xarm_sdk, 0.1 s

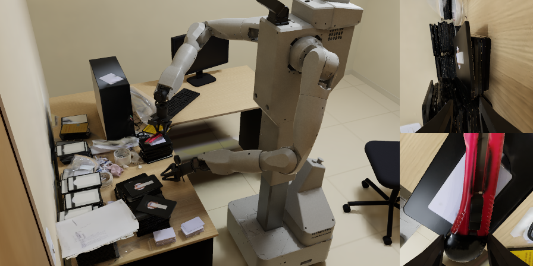R 577 -266 132, 11 9 -99, 67 -75 0, 44. L 650 20 66, 96 -12 -24, -24 4 -97, 27. Base. Head 0 50. Camera 1002 1487 1349, -29 -77 -56, -94 35 0
right.set_servo_cartesian([576.7, -266.4, 132.5, 179.9, -8.1, 41.8])
right.set_gripper_position(411)
left.set_servo_cartesian([650.2, 19.5, 66.2, -104.1, 0.4, -97.0])
left.set_gripper_position(253)
base.move(0.0, 0.0, 0.0)
head.move(0.0, 50.5)

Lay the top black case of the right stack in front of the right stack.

right.set_servo_cartesian([577.3, -266.1, 132.6, 180.0, -8.0, 41.8])
right.set_gripper_position(0)
left.set_servo_cartesian([652.2, 18.5, 66.1, -103.7, 0.2, -97.2])
left.set_gripper_position(266)
head.move(0.0, 50.6)
